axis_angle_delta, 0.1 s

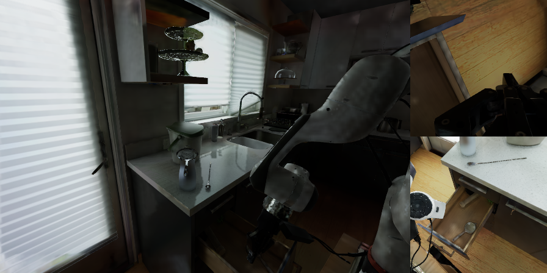R 290 224 -82, 6 52 -85, 19 83 52, 0. Camera 56 608 466, 76 -58 -28, -60 -80 2

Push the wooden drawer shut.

position: -3.7 -1.3 -2.6; rotation: -0.97 0.16 0.20 8.0; gripper: 0.0
